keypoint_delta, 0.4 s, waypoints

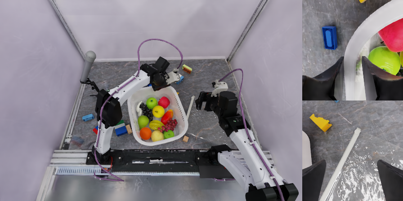R 270 683 385, -13 49 86, 99 12 8, 84. L 21 721 509, 31 89 34, 24 27 -93, 26. Camera 853, -3 87 50, 100 3 0

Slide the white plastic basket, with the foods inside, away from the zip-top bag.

R500500500 L490492512476493539487505488
